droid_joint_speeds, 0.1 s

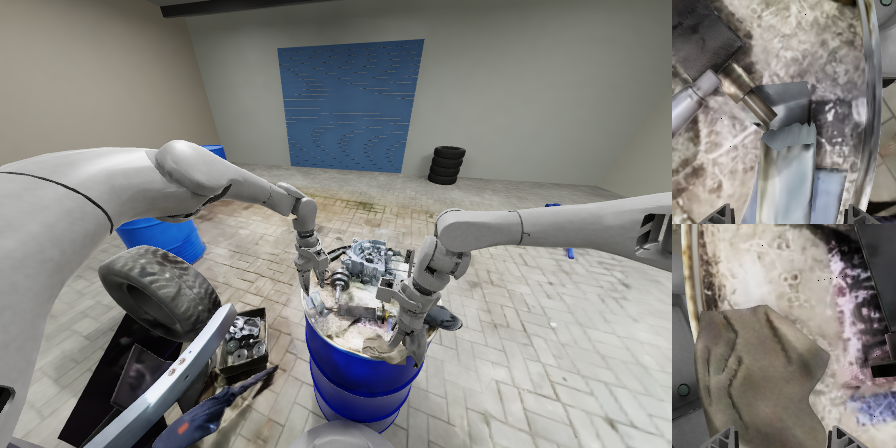R joints 41 -59 -109 -127 89 -67 -9, 383 -151 72, 5 13 -99, 91 -41 0, 44. L joints -51 12 144 -58 -34 -24 -56, 559 107 75, -8 -6 -99, -62 79 0, 55. Base. Camera 52 23 669, 86 0 -51, 0 -100 0

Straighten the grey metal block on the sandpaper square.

[0.00, 0.00, 0.00, 0.00, 0.00, 0.00, 0.00, 0.64, 0.09, -0.04, 0.00, 0.02, 0.04, 0.04, 0.09, 0.53, 0.000, 0.000, 0.00]
